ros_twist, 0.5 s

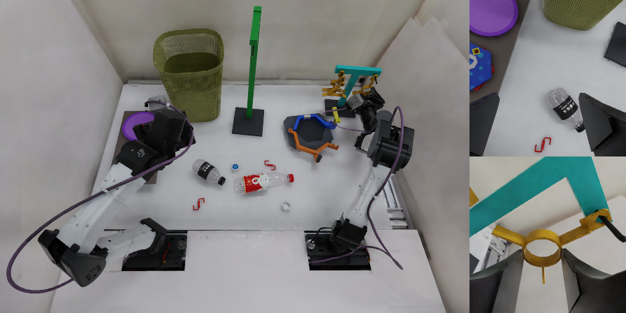R 565 -496 144, 98 10 18, -11 -49 86, 44. L 271 236 263, 83 18 -53, 29 -95 12, 90. Camera -190 44 943, 50 -1 -87, -1 -100 0

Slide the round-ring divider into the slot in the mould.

right_twist: {linear: {x: -0.050, y: 0.014, z: 0.002}, angular: {x: 0.00, y: 0.00, z: 0.00}}
right_gripper: {position: 0.000}
left_twist: {linear: {x: 0.000, y: 0.000, z: 0.000}, angular: {x: 0.00, y: 0.00, z: 0.00}}
left_gripper: {position: 0.090}
